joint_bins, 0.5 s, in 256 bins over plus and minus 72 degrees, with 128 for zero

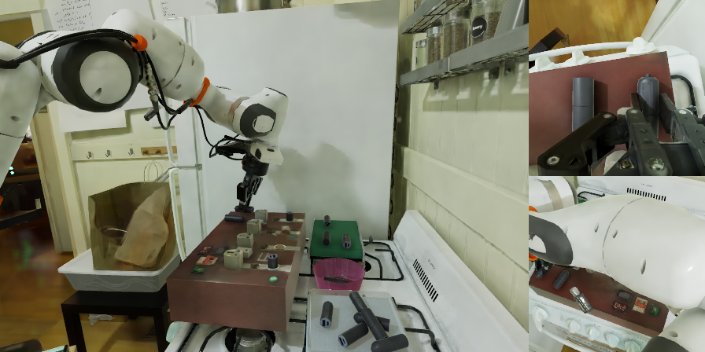R joints 3 29 26 -88 6 109 67, 570 336 145, -24 25 -94, 70 72 1, 21. Camera 278 -530 420, 38 90 -20, 92 -39 -4

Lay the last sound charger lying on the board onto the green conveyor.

128 127 128 128 128 127 128 2
